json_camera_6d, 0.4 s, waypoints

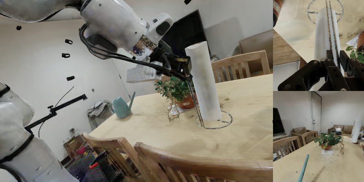R 164 -45 438, 78 44 45, -50 0 86, 17. Camera 426, -40 -89 -22
{"arm": {"position": [0.164, -0.045, 0.438], "rotation": [-0.383, 0.897, -0.219, -0.503, -0.003, 0.864], "gripper": 0.017}}

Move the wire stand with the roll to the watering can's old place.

{"arm": {"position": [0.316, -0.062, 0.419], "rotation": [-0.424, 0.899, -0.106, -0.369, -0.065, 0.927], "gripper": 0.000}}
